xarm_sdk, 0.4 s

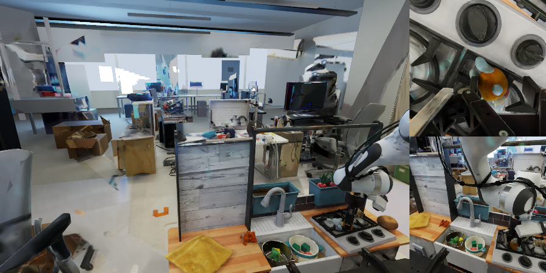R 600 -315 58, -3 0 -100, -60 80 2, 58. Camera -41 463 711, 95 -13 -28, -14 -99 0
arm.set_servo_cartesian([600.0, -315.1, 57.9, 179.0, -1.2, -143.1])
arm.set_gripper_position(552)

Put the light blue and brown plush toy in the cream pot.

arm.set_servo_cartesian([610.1, -319.2, 48.1, 179.8, -0.2, -143.6])
arm.set_gripper_position(169)
